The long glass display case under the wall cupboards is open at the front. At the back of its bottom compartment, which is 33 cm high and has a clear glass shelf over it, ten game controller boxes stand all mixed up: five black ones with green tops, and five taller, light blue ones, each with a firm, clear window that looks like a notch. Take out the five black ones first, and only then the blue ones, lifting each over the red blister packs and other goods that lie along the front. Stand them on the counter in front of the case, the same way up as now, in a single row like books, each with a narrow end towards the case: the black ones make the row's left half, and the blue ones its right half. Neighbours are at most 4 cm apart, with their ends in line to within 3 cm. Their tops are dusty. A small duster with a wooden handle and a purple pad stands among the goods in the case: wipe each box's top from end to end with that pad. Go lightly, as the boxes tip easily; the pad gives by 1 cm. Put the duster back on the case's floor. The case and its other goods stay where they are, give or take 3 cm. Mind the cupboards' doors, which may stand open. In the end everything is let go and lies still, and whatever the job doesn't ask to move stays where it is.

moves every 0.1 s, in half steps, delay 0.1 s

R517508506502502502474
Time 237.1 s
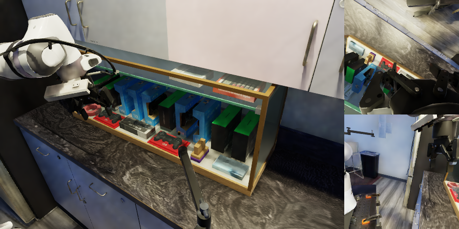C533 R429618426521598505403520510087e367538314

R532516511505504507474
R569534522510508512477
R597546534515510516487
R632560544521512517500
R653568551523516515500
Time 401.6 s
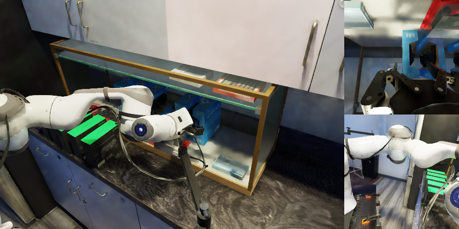C533 R513654460550551570418500558081e364604404

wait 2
R506504512
R512510519502500498500
R520514529
R529518537505500497500
R538518541505500495500
R544520541503500495500
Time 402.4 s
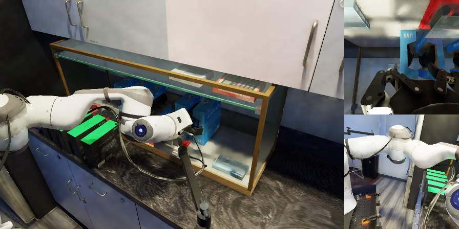C533 R512656463549550571418499557081e365604404

R549524540e555526500
R548526542501500494500e557526501
R548528542
R548526543503500497500
R545524539
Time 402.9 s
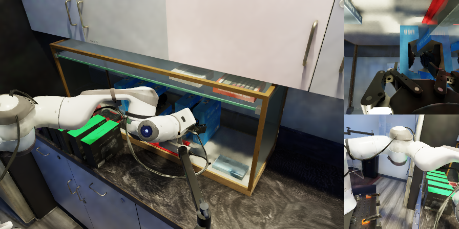C533 R517658469550547572418500557081e371606404

R544524534503500497500
R539528529e548524496
R534532524e544522496
R529530517
R522522511
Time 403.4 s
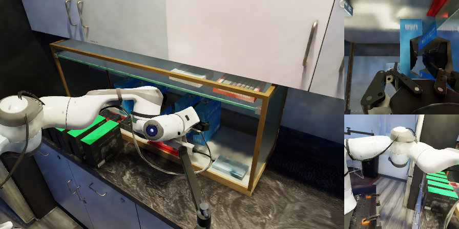C533 R520659474551545573418500557081e376606404

R519518506
R518518502
R516520502
R516520502
R514518501
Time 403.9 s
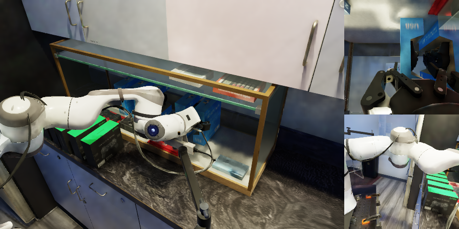C533 R521659475551545574418500557081e378607403

R512514501
R508512500
R502510500
R500506500
R498504500
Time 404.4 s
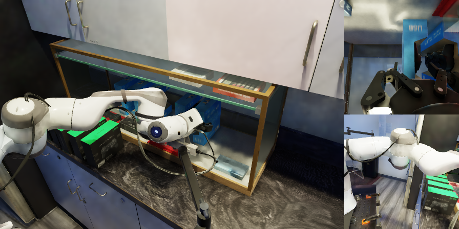C533 R523661475551545573418500557081e380608403

hold
R498496500
R498494500
R498494500
R498496500
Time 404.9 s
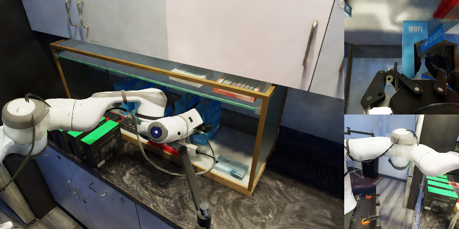C533 R523662475551545573418500557081e380609403

hold
hold
R496502499
hold
hold
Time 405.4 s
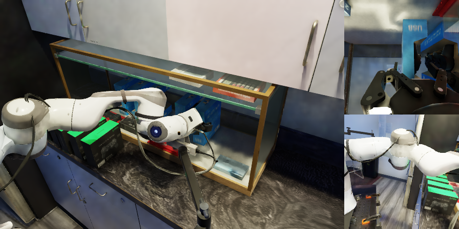C533 R523661476551545573418500557081e380609403

hold
hold
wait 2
R498500498500500500460
R498500500500500500460
R498498500500500500460
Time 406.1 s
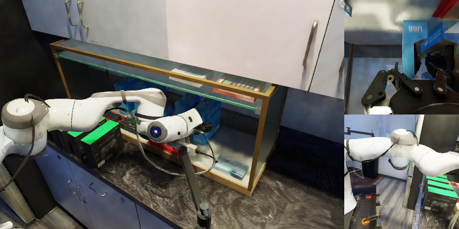C533 R523662475551545573418500557073e380609403

R498498500500500500460
R500498500500500500460
R500500500500500500460
R500500500500500500460
R500500500500500500460
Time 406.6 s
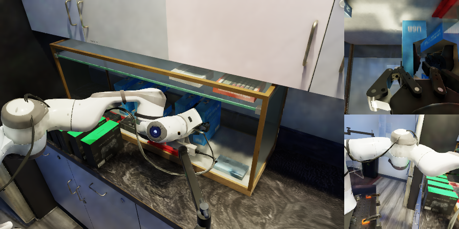C533 R523661475551545573418500557054e379609403

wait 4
R499480496502500498490
R500462492505500497490
R500442484507500495490
R499422477510500494490
R494418470510498494490
R489420465511498496490
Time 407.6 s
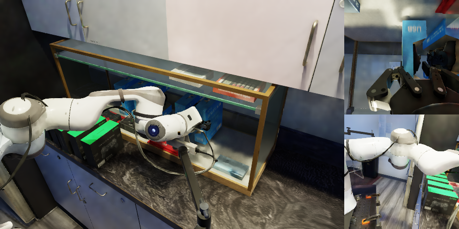C533 R524657472554544572419502559054e378608404

R482428459509496498490e478424487
R477436456509496498490e477420485
R462444442506494499490
R448448431506494501490
R427456412503494503490
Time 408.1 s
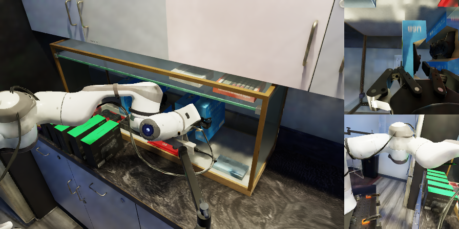C533 R523647463557540571421502562054e372601403

R412464398502496502490
R409474402501494504490
R412480409501494504490
R421484423501492504490
R429484431502492502490
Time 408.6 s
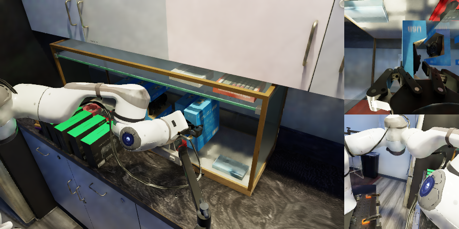C533 R512643445559541569423502564054e360592401

R438482437502492500490
R442482438502492500490
R446482439504492501490
R448482439504490501490
R450482440504490501490
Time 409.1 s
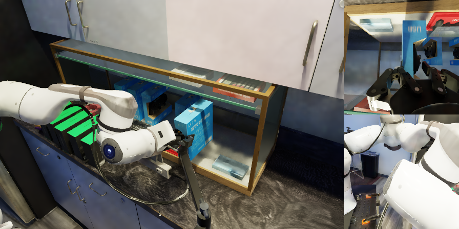C533 R503643431560542568424503565054e351586398

R454484440504490501490
R456486439504490501490
R458488439504488499490
R462492440504488499490
R466496441504488499490
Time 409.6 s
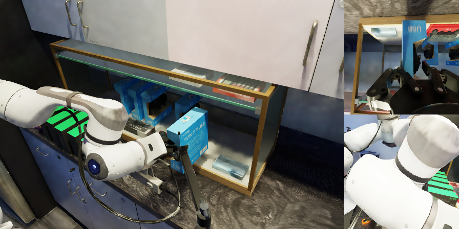C533 R497644417559543568424502565054e347582395

R468504440504486501490
R471512438504486501490
R478530442504486501490
R486544444504486501490
R494560456503486503490
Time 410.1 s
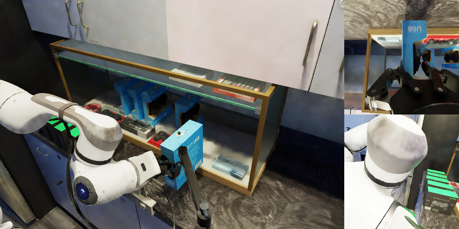C533 R492649403557544569422502563054e349579394

R500572465502488502490
R502570482504488501490
R503560495505490497490
R507542506507492495490
R510528510510494494490
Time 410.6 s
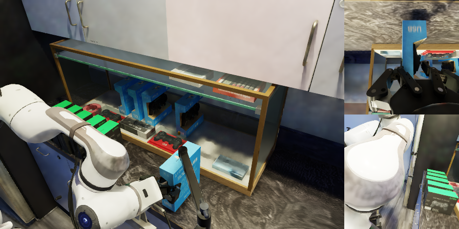C533 R489666394553549570420501560054e358580396

R511506515510494494490
R515492518510494494490
R515482518510494494490
R515480518510494494490
R515480518510494494490
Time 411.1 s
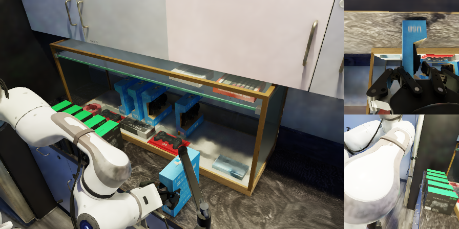C533 R489670394552549570420500560054e361581396

R515480518510496494490
R515482514508496494490
R512486511507498495490
R506492508
R501498504
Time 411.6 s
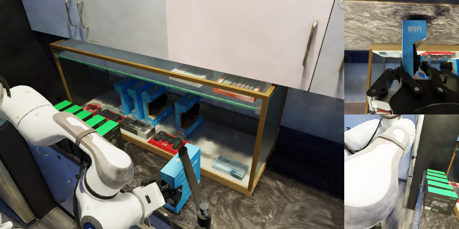C533 R491668395552545573418501558054e363580396

hold
R496502501
R496504499
R498504498
R498502498
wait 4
R498510498
R499518496
R499526496
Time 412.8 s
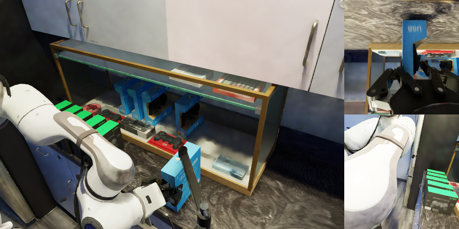C533 R491668396552544574418500558054e364578395

R499530494
R502524492e519498498
R504516493e517492496
R506508493498500500514
R505504497500500500507
